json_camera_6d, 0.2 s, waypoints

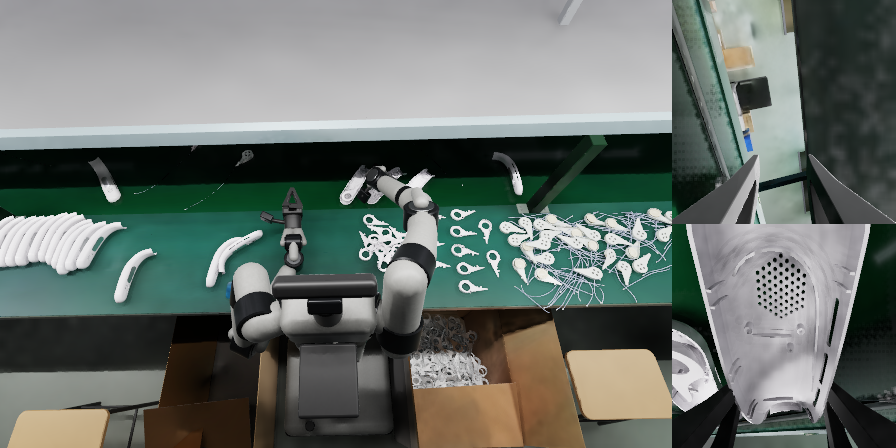R 196 -163 1387, 42 8 90, -66 -65 37, 50. L -154 -111 1250, -6 -96 26, 11 -26 -96, 29. Camera 1194, -2 -46 -89
{"right": {"position": [0.196, -0.163, 1.387], "rotation": [-0.620, 0.753, 0.221, -0.661, -0.653, 0.369], "gripper": 0.050}, "left": {"position": [-0.154, -0.111, 1.250], "rotation": [-0.992, 0.026, -0.120, 0.109, -0.262, -0.959], "gripper": 0.029}}

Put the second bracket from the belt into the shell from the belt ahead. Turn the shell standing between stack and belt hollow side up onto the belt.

{"right": {"position": [0.193, -0.165, 1.387], "rotation": [-0.617, 0.755, 0.221, -0.667, -0.651, 0.362], "gripper": 0.009}, "left": {"position": [-0.154, -0.111, 1.250], "rotation": [-0.992, 0.026, -0.120, 0.109, -0.261, -0.959], "gripper": 0.030}}
